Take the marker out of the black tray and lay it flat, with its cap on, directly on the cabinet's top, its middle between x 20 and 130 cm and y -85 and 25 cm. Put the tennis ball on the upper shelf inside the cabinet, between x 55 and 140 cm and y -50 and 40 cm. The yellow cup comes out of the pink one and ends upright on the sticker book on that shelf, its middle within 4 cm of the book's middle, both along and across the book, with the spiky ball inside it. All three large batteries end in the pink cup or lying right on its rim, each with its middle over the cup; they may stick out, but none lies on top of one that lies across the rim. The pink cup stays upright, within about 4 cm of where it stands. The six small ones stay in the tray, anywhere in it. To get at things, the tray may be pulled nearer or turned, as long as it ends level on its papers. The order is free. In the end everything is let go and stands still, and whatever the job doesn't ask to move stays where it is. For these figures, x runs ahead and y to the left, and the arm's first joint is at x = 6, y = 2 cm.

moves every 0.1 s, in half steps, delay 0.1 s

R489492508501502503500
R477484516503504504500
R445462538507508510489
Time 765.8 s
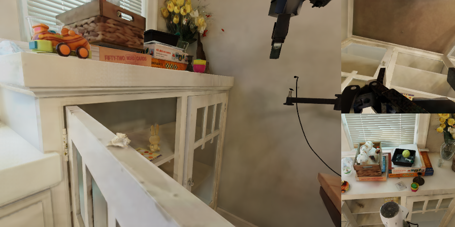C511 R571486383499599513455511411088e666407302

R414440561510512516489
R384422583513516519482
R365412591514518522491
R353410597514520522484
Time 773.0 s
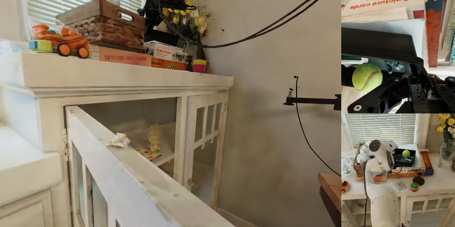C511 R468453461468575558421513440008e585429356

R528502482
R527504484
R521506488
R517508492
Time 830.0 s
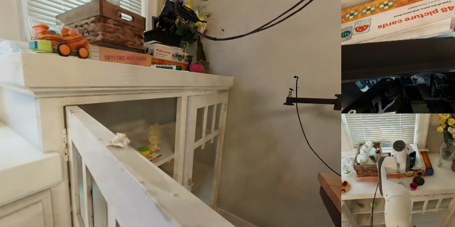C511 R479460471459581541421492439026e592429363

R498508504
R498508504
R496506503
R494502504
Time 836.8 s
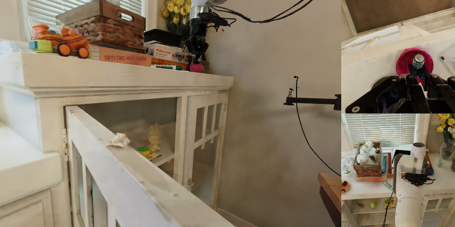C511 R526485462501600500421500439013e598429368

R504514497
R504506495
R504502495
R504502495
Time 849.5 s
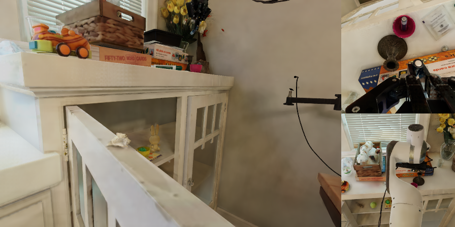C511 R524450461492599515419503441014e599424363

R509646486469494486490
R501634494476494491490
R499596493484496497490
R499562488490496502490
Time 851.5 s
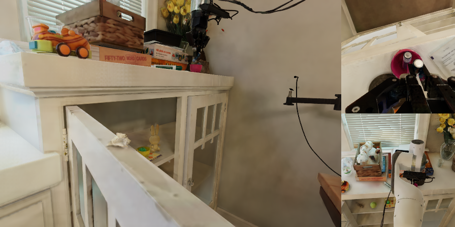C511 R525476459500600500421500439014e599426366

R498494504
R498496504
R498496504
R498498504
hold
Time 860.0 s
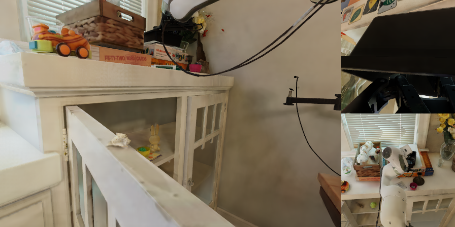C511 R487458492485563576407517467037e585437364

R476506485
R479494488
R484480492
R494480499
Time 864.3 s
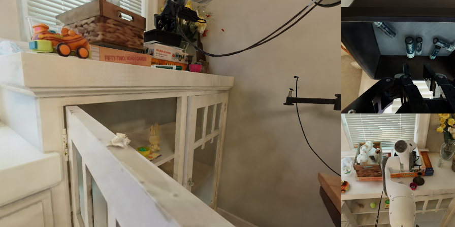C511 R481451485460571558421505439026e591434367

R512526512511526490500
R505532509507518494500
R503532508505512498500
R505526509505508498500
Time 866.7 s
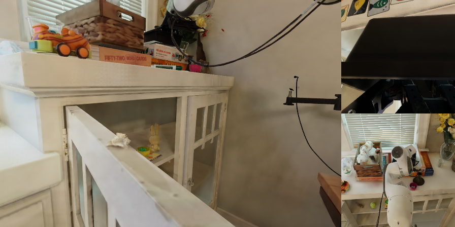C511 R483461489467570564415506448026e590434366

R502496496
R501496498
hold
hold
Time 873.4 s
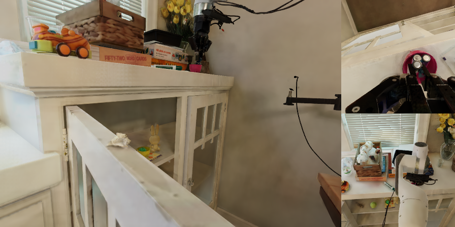C511 R529479462499600501420500439013e602426367

R500500500500500500512
hold
hold
hold
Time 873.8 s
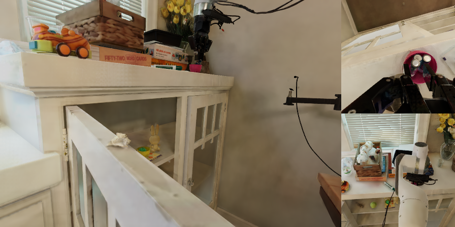C511 R529479462499600501420500439026e602426367

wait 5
R500488500
R500476500
R504444495502500501506
R511412492504500502506
R518400484513498510540
R518420484515498511540
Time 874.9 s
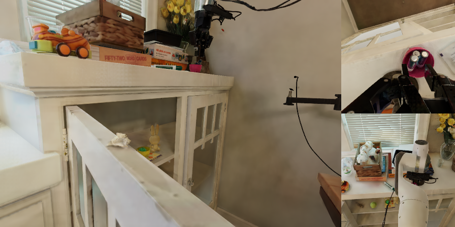C511 R529471462497600504420500440032e604423364

R526426477525498518540
R527448475523498517540
R530464470521498516538
R527484471512498508528
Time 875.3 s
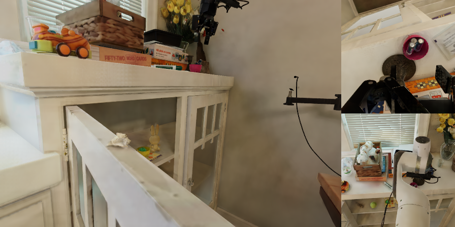C511 R531460462487598516420500440070e610414356

R522498477507496503518
R513506486502496501508
R504508495
R502506501
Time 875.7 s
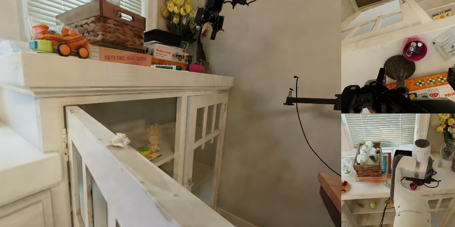C511 R533459458486597519420500440088e614409350

R501504503
hold
hold
hold
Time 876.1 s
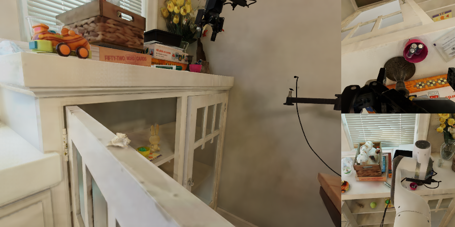C511 R533460459485597519421500439088e615409350

hold
hold
hold
hold
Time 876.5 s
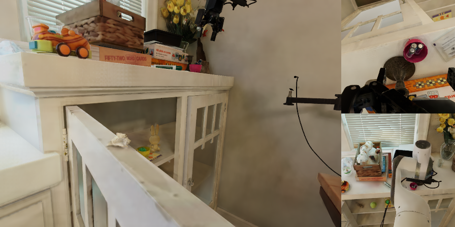C511 R533459459485597519421500439088e615409350

hold
hold
hold
hold
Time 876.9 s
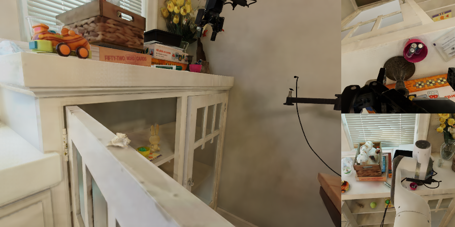C511 R533459459485597519421500439088e615409350

hold
hold
hold
hold
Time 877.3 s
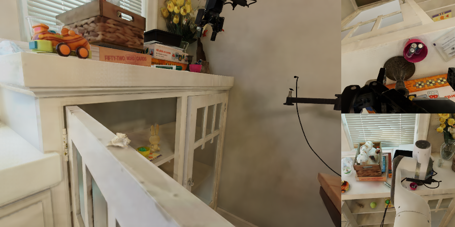C511 R533459459485597519421500439088e615409350

hold
hold
hold
hold
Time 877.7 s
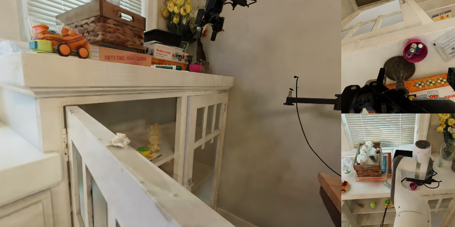C511 R533459459485597519421500439088e615409350

done
